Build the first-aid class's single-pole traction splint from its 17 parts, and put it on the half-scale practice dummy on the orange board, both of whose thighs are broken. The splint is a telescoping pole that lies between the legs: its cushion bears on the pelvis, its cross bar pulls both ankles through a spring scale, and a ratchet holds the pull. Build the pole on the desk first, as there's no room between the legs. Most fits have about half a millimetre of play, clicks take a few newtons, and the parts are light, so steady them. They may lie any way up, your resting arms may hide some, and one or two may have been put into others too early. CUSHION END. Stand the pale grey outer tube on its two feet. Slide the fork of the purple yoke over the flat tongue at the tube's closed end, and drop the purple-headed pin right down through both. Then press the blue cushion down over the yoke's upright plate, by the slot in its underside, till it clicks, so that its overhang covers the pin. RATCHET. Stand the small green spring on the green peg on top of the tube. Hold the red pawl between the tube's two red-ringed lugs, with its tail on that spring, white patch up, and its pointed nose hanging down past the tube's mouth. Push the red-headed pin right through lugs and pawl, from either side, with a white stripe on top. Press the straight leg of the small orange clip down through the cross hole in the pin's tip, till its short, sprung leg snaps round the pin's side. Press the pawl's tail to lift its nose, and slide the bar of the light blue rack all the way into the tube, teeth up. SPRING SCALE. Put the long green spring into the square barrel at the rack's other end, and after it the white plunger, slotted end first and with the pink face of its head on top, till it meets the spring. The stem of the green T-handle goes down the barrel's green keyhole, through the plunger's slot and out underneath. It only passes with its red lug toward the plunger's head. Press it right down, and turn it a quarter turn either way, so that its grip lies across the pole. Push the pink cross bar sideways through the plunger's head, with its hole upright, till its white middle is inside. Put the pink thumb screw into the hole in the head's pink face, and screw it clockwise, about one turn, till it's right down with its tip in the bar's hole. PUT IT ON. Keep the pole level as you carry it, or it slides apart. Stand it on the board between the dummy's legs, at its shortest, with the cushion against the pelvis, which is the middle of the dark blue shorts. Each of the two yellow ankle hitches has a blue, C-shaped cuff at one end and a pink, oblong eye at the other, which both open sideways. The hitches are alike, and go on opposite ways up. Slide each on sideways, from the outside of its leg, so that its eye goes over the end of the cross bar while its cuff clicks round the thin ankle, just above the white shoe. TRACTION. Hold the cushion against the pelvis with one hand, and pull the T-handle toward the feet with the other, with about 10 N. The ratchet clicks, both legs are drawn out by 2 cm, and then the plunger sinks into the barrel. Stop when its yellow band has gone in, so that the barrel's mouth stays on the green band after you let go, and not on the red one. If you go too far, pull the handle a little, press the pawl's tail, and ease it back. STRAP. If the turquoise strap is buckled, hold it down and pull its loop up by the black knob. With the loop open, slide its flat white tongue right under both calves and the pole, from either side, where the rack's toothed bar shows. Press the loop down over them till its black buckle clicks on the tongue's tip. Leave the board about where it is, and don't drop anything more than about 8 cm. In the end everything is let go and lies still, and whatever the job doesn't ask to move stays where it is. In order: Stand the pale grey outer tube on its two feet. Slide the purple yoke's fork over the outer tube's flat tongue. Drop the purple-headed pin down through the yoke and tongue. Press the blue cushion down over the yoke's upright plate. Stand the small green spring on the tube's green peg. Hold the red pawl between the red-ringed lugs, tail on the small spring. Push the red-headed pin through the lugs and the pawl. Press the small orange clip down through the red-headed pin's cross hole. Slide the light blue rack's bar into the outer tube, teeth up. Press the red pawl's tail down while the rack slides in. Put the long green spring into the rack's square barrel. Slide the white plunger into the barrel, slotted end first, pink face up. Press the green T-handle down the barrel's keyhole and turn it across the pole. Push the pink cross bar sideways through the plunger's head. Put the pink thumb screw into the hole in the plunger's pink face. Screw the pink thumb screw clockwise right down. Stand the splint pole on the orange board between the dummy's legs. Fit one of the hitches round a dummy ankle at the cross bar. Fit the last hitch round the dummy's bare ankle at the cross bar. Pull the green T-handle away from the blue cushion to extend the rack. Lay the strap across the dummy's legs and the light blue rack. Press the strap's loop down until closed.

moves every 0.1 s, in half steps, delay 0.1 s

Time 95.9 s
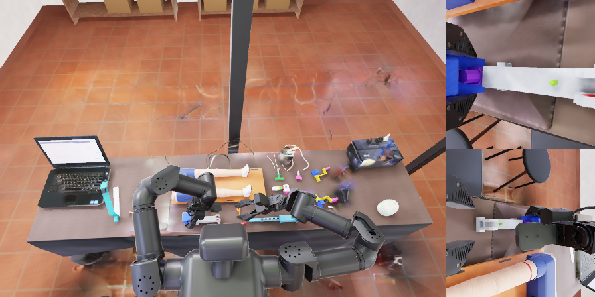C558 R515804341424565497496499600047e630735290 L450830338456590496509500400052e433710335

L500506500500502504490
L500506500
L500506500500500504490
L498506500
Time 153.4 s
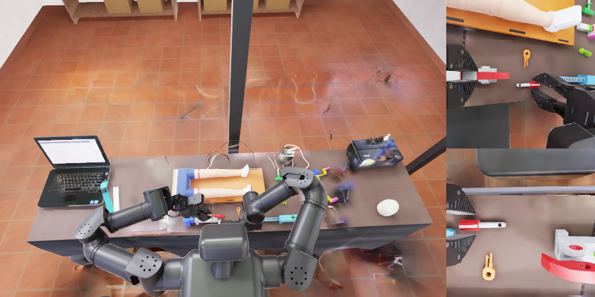C558 R528835336500597524493476597026e581712340 L482813340556582504506501400012e375746297

R502502500500500500487
R502502500500500500495
hold
hold
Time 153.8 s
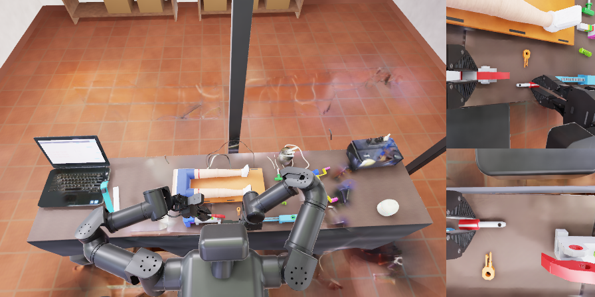C558 R528835336500597524493476597016e581712340 L482813340556582504506501400012e375746297

hold
R500500500500500500491
R500500500500500500491
R500500500500500500492
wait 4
R500496500
R500490500
R500476500
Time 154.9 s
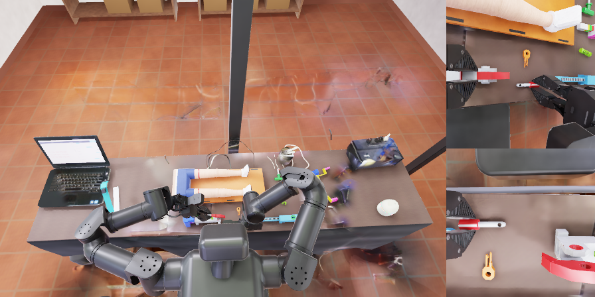C558 R528835336500597524493476597016e582711339 L482813340556582504506501400012e375746297

R498464502
R496474504
R496488504
hold
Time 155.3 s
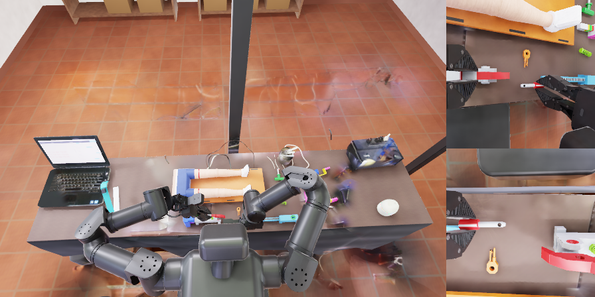C558 R528831336500597524493476597016e583708338 L482813340556582504506501400012e375746297

hold
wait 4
R491492514502500504490e510496495
R467472550507500516490e531484482
R445440597514498529490e556472465
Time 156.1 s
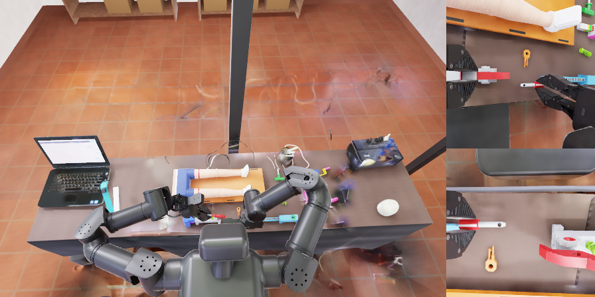C558 R525828339495597525494475596016e586707336 L482813340556582504506501400012e375746297

R435408627520496535490e573466452
R443386633524492533490e573470446
R460388614523492527490e563478449
R478420575517494517490e540488466
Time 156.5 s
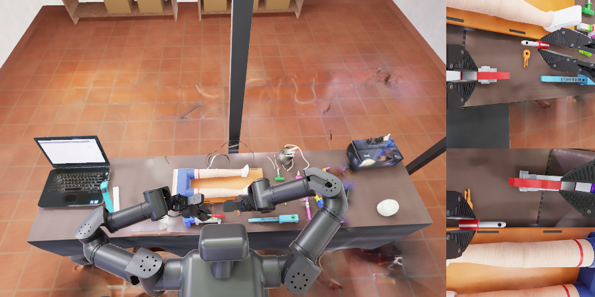C558 R514809362472589537495461592016e597702328 L482813340556582504506501400012e375746297

R492464534508498506490e515496487
R498492506
hold
hold
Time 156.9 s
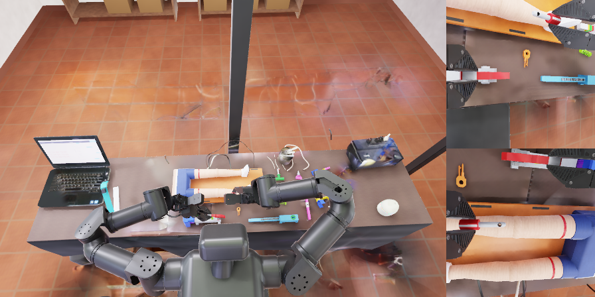C558 R513804366469587539495457590016e601701325 L482813340556582504506501400012e375746297

hold
R494498504e498500502
R478492505500494504490e498500502
R454484503499484510490e498500502
R436476502499476514490e498502502
R426470500499470514490e496502506
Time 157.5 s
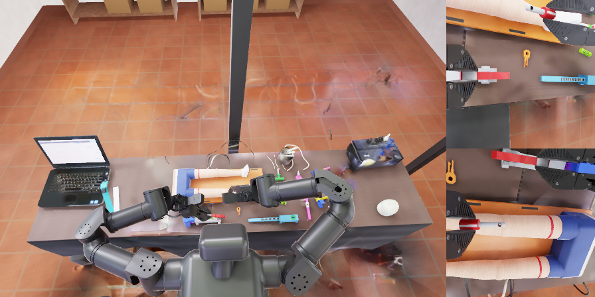C558 R504801367460585535489457590016e601701326 L482813340556582504506501400012e375746297

R420466492499462512490e494504508
R423462482501454510490e492504508
R433464472504448504490e494504508
R452472463504444496490e492504508
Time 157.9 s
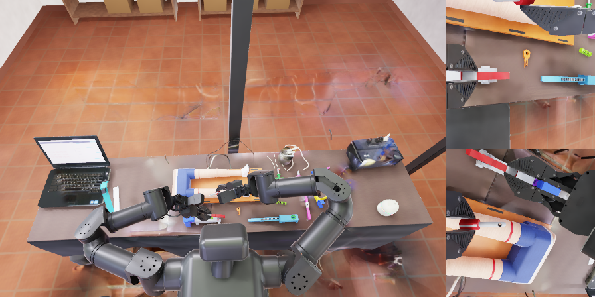C558 R489793362446582520463456582015e600702327 L482813340556582504506501400012e375746297

R470480460507442490490e492504508
R494490464509442484490e492504508
R516502469511444479490e494504508
R535510480516450473490e494504508
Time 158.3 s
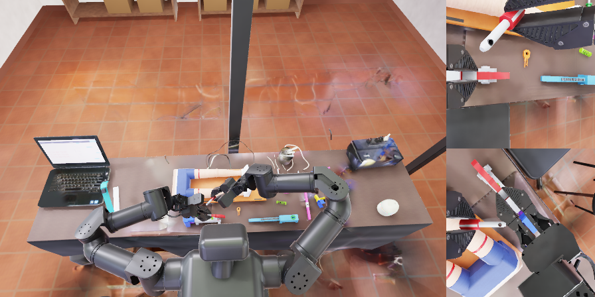C558 R488791354451587502428458555015e599702328 L482813340556582504506501400012e375746297

R547514491516456471490e494504506
R550514499516460471490e494504506
R548514509513468475490e494504506
R538512510509478480490e496502504
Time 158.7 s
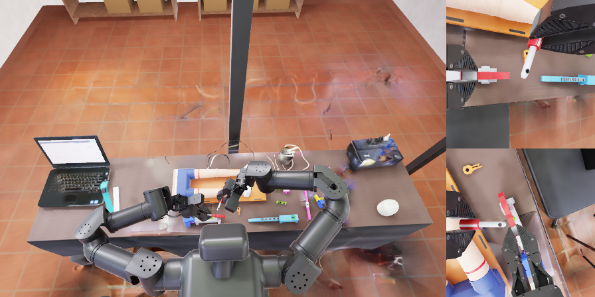C558 R499794353470595501408471527015e598703329 L482813340556582504506501400012e375746297

R524508507507488486490e496502504
R510502503502496494490e498500502
R500500498
hold
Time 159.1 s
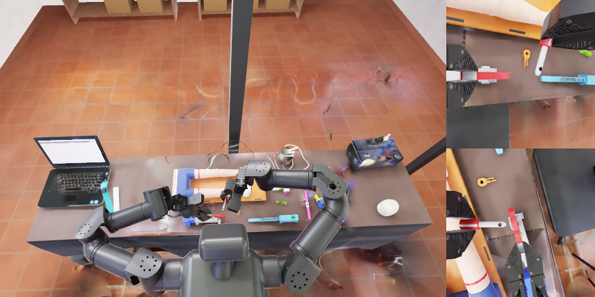C558 R502795354475597502406475522016e597703329 L482813340556582504506501400012e375746297

hold
hold
R494510506502494500490e492508508
R475534519502482502490e472532529
R454564528500470502490e449562549
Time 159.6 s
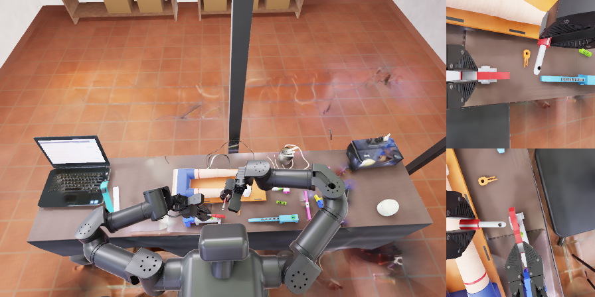C558 R500797356474597502405474516015e594707332 L482813340556582504506501400012e375746297

R449588523498464500490e435584557
R455592510496466500490e437588547
R470570500494478500490e456566528
R486534497496492500490e479532511
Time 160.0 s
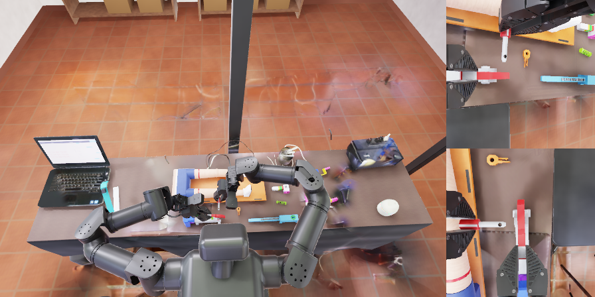C558 R492813359475597495403474495015e585718339 L482813340556582504506501400012e375746297

R496508500
hold
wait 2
R500522500e498512502
R500560500e492534506
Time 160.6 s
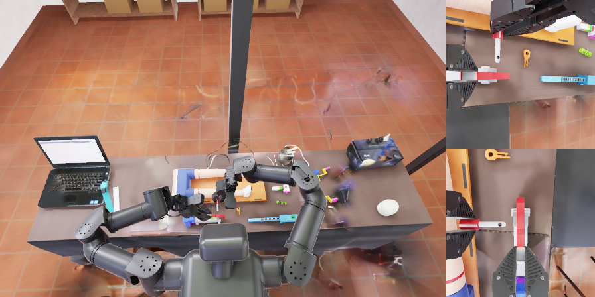C558 R491814359475597495404474494016e583723341 L482813340556582504506501400012e375746297

R500572496e490540505
R502546494e494524504
R500514496
hold
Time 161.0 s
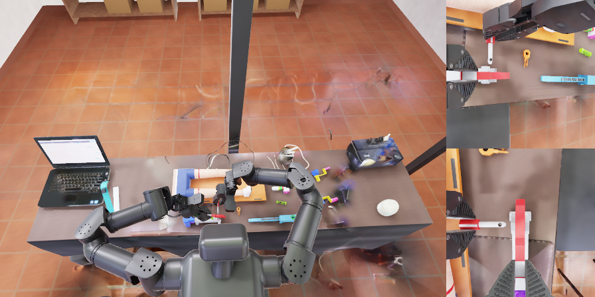C558 R491823359475597494403475494016e582727341 L482813340556582504506501400012e375746297

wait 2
L500502500
L500504500
L500506500
L500508500
L500508500
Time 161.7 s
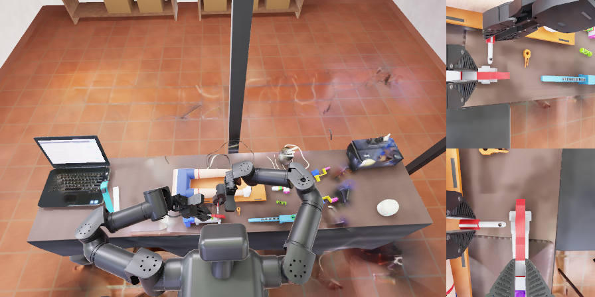C558 R491823359475597495403474494016e582727341 L482814340556583504506501400012e375747297

L500508500
L500506502
L500506502
L500508500
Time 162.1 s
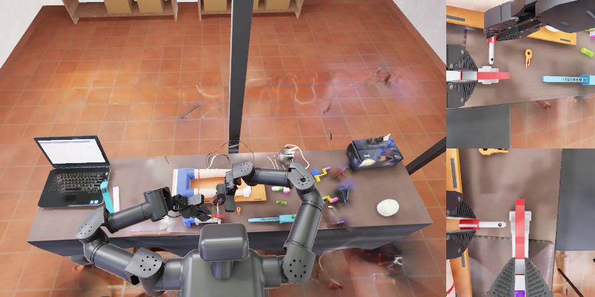C558 R491823359475597495403474494016e582727341 L482815340556583504506501400012e375747296

L500508498
L500508500
L500506502
L500506500
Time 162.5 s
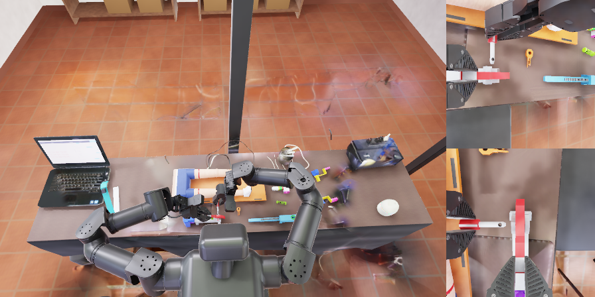C558 R491823359475597495403474494016e582727341 L482816340556583504506501400012e375747296

L502506500
L502506500
L502506500
L502506500
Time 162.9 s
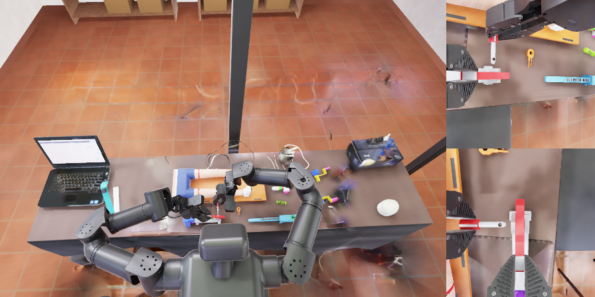C558 R491823359475597495403474494016e582727341 L482817340556583504506501400012e375748296

L500508500
L500508500
L500508500
L500506500
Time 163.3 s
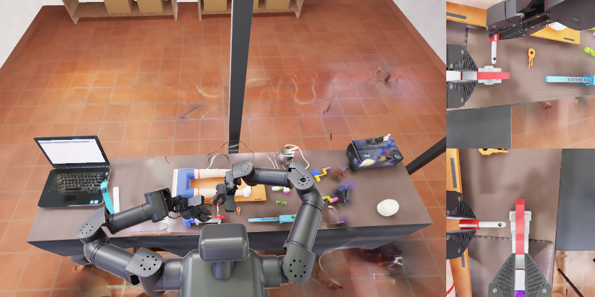C558 R491823359475597495403474494016e582727341 L482818340556583504506501400012e375748296

L502506500
L502506500
L502508500
L502508500
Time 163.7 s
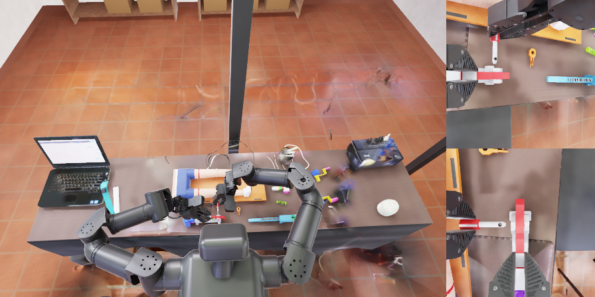C558 R491823359475597495403474494016e582727341 L482819340556583504506501400012e375748296

L502506500
hold
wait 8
R500500496
R500500494
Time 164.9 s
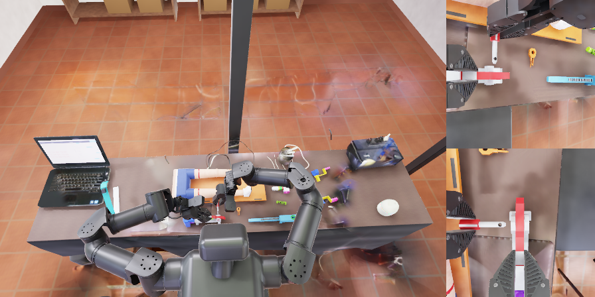C558 R491824359475597495403474494016e582727341 L482820340557582504506501400012e375749296

R500500494
R502500498498500502490
R502500496
R502500498
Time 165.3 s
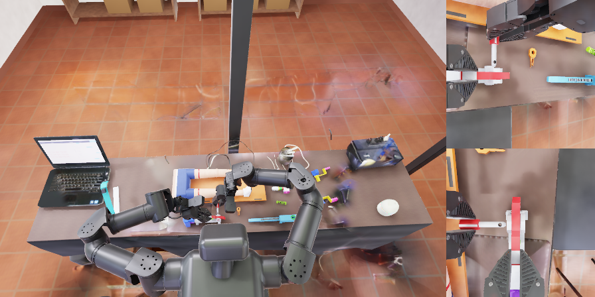C558 R491824358474596494404474494016e582727341 L482820340557582504506501400012e375749296

R500498496
R500498496
R500500496498498500490
R500500496
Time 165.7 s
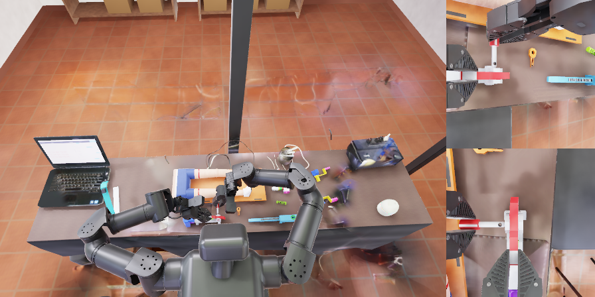C558 R491824357474596493404474494016e583727341 L482820340557582504506501400012e375749296

R500500496
R500498496
R500498494
R500500496
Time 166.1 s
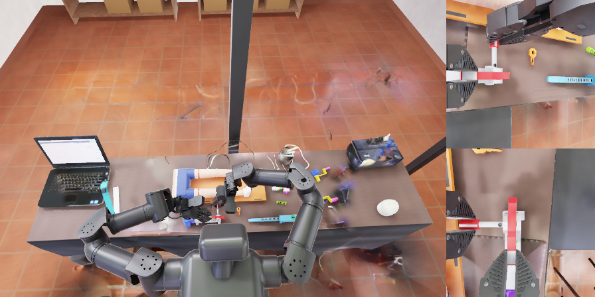C558 R491824356474596493404474494016e583727341 L482820340557582504506501400012e375749296

R500500494
R500500492
R501500490
R501500490
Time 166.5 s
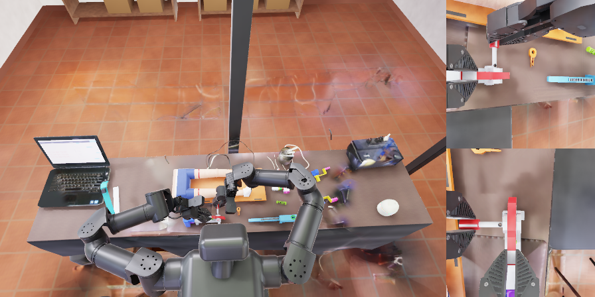C558 R491824356474596493404474494016e583727341 L482820340556582504506501400012e375749296

R501500488
R501500488
R501500490
R502500492
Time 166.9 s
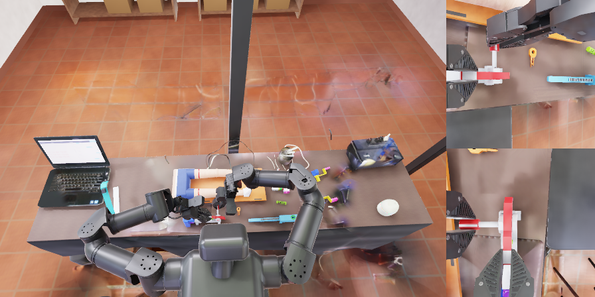C558 R491824354474596493404474494016e583727341 L482820340556582504506501400012e375749296

R502500494
R500498494
R500498496
R500500494
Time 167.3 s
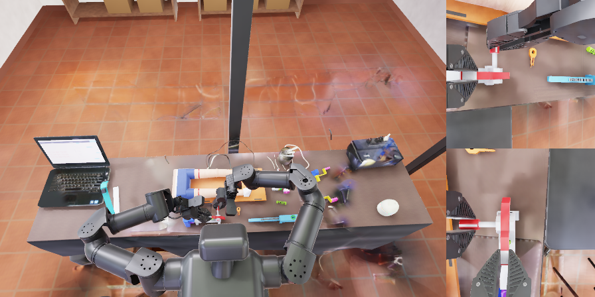C558 R491824353474596493404474494015e584727341 L482820340556582504506501400012e375749296

R500500492
R500500492
R501500490
R501500488
